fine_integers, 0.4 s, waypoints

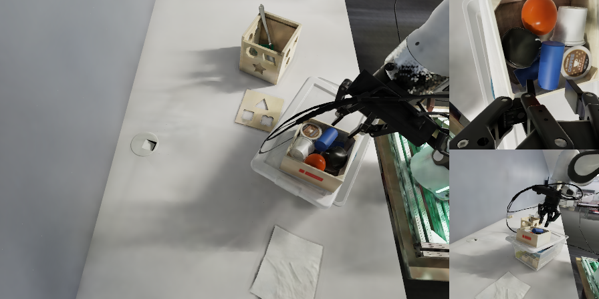R 386 41 215, 20 0 -98, 80 -57 17, 39. Camera 628 370 723, 2 -45 -89, -100 -7 1
38586,4127,21510,26933,13996,2778,3935

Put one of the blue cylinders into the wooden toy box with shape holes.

40213,4034,17449,26671,14365,2918,3952
